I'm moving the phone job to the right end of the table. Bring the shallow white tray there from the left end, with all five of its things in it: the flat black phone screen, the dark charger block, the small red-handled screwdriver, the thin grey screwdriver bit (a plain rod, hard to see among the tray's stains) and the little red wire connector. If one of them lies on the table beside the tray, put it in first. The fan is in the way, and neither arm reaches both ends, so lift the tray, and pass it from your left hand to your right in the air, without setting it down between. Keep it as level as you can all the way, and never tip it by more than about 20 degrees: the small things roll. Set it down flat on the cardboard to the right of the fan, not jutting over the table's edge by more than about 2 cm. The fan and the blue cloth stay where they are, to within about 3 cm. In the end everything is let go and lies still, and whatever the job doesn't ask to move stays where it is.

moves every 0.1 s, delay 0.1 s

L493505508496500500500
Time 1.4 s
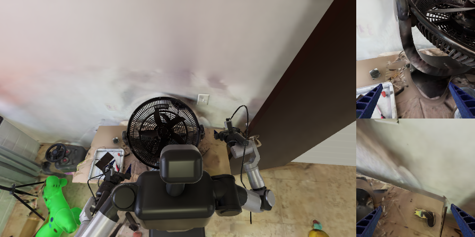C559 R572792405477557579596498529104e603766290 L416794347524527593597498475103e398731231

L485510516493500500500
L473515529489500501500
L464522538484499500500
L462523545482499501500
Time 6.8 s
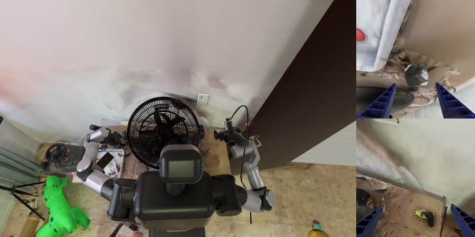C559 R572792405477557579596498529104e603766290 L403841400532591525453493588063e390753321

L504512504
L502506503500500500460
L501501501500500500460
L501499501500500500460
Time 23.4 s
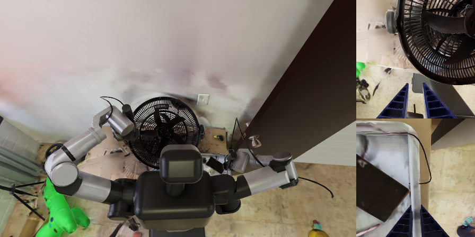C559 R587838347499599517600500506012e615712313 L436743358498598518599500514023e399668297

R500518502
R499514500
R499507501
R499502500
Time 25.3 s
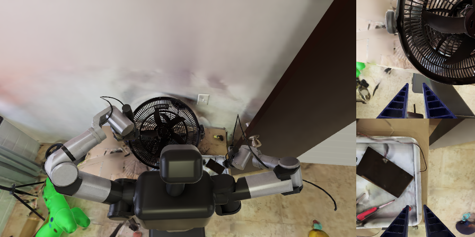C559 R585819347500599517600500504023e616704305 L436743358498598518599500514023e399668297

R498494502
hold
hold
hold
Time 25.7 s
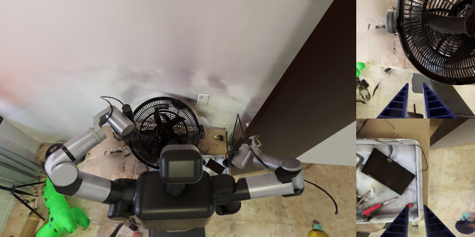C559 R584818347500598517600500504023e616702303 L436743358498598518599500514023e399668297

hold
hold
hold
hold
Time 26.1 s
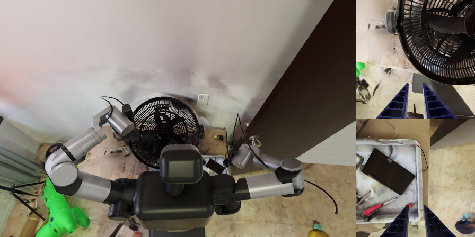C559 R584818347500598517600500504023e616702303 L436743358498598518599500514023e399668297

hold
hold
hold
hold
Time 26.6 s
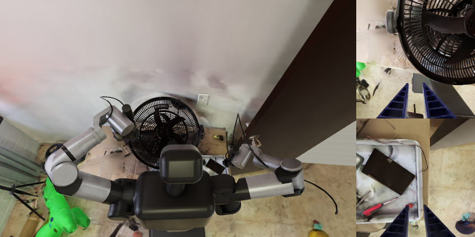C559 R584818347499598518600500504023e616702303 L436743358498598518599500514023e399668297

done
